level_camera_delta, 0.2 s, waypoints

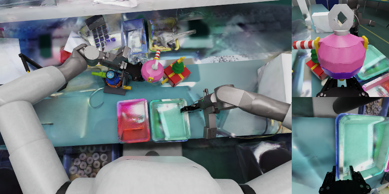R 175 791 143, -34 94 -1, -94 -34 -6, 37. L -12 678 287, 90 36 -25, -26 0 -96, 20. Camera 855, -3 96 27, 100 4 0

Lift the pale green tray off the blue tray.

R500504500500500500499 L500500500500500500480
